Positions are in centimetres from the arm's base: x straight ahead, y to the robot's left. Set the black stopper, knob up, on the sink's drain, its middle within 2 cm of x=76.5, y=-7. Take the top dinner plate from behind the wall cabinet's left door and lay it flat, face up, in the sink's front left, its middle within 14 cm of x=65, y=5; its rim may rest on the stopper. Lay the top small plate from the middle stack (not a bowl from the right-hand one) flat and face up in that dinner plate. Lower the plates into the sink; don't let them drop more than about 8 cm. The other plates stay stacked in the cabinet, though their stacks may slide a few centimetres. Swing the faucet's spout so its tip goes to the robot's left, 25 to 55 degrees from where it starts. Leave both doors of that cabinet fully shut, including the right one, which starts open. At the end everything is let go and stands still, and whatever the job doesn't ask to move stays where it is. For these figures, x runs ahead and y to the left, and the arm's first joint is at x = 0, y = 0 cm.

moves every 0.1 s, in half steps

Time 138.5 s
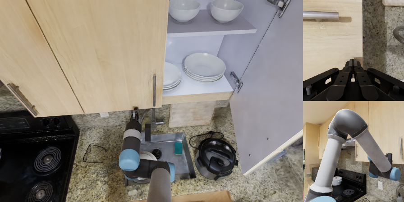C548 R480666384504518598500598482001

R622568499473504486499
R672594487461506483499
R717618469452508482499
R678598469460506489499
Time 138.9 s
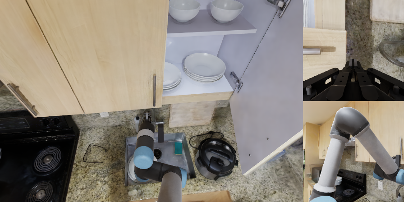C548 R499676383508532594506594468001

R702612447456506490499
R720624422452504495499
R678600431462504497499
R700614400458502503499
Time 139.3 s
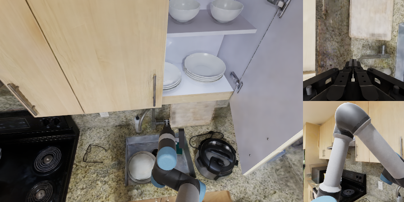C548 R521688377511547588508588452001

R709620370458502511499
R667596388466502509499
R675602361467502516499
R674602336470502524499
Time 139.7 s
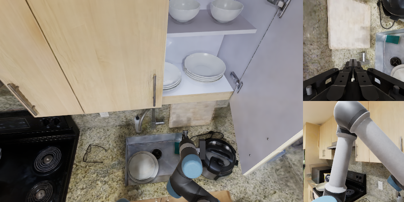C548 R546703362510562578504578437001

R634580363479502522499
R635580342483502527499
R626572329491504530499
R624568313498506535499
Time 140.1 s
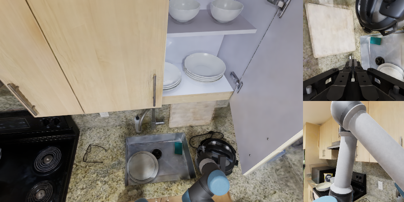C548 R562712346504569572496573431001

R614558307506510536499
R599546314512514534499
R583532332517516530499
R566520356519516526499
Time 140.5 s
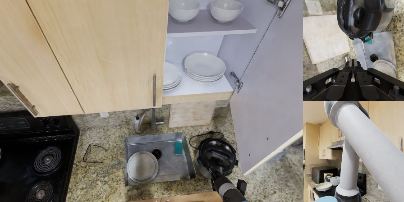C548 R577719321497567574481573434001

R551512384519514521499
R533506417514512514499
R520502448512508508499
R509500470507504505499
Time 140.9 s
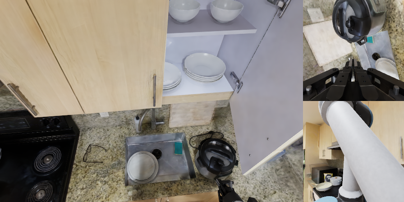C548 R582721310496562578473575439001

R503498485
R499498493
hold
hold
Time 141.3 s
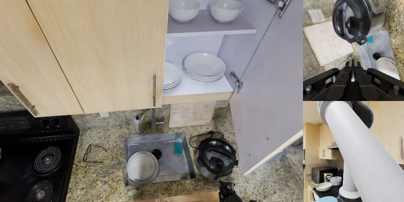C548 R583720309496561579472575441001

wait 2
R501500502
R511496504499496498499
R523490510500492497499
R538482518500486497499
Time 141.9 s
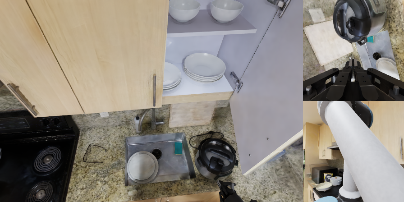C548 R583720309495561579473576440001

R554472526501480494499
R567462536502474493499
R578450542502468493499
R584440550504462492499
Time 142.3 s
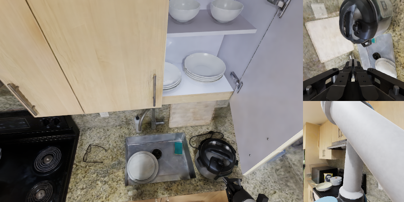C548 R591715312489560579481577439001

R588430558505458491499
R588418565508456491499
R587408569510454490499
R580400574512452490499
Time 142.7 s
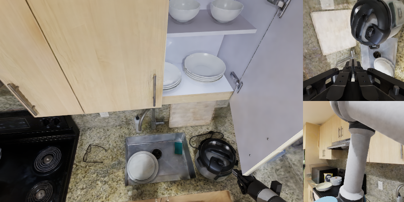C548 R601706319477559578495579439001

R572392576512452490499
R562386576515452490499
R552382577515452490499
R541380573517454492499
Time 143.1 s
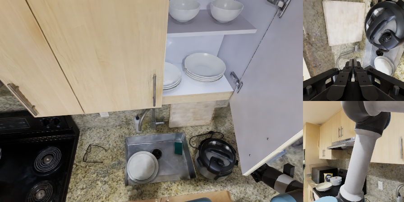C548 R609694327466556576508582443001

R529382571519456492499
R518384567518458493499
R509390562518462493499
R502398557518466493499
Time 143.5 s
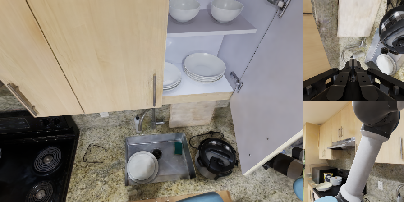C548 R612680335454552572520585452001

R498410548516470495499
R494424541515474496499
R494440533512480498499
R494456525509486498499
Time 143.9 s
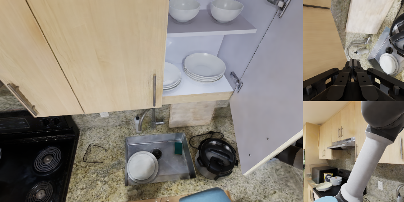C548 R612668340446548570528588461001

R497474518504490499499
R497486513503494500499
R499496508
R499500506
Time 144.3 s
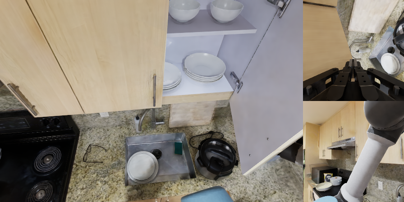C548 R611665342445547569529588463001

R499502506
R499502506
R501504504
R500502503
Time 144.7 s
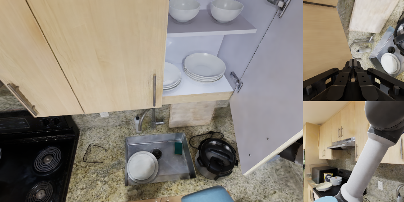C548 R611665342444547569529589464001

hold
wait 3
R488500502
R477500503
R467500506
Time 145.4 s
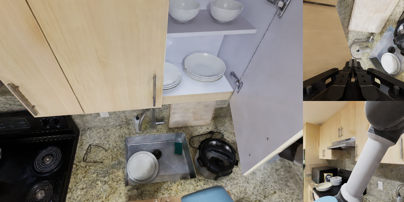C548 R611666342444547569529589464001

R458498508
R454498509499504498499
R451498509500506497499
R449496510502508499499
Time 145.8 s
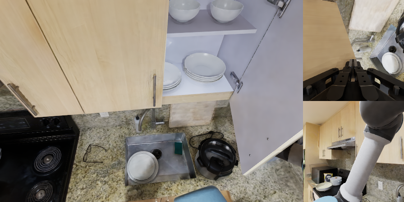C548 R606666343444547569529588463001

R449496510502510499499
R448496509500510500499
R448496509500510500499
R448496509500510500499
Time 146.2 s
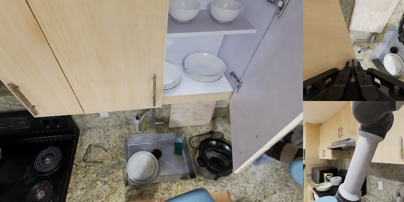C548 R600666345448547571528588462001

R449496510500510500499
R449498513500512500499
R450498515500512500499
R450498517500514500499
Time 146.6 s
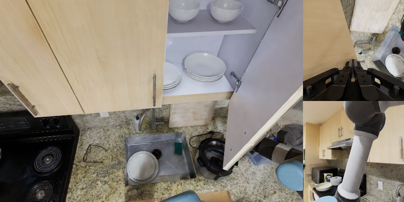C548 R594666346451547574526588461001

R451498519500514500499
R451498519500514500499
R451496519500514500499
R451496519502514499499
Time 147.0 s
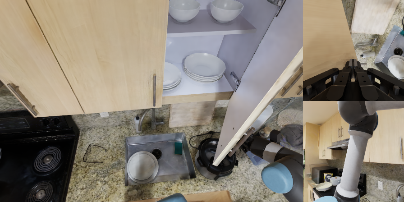C548 R589666348455547576524588459001

R451496519502514499499
R454496522502514499499
R455498524500514500499
R455498526500514500499
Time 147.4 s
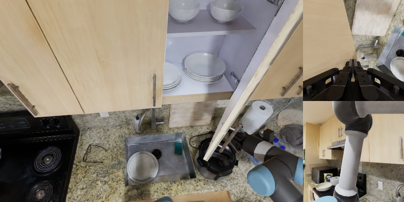C548 R584666351460547579521588458001

R455498526500514500499
R456498528500514500499
R456498528500514500499
R456498528500514500499
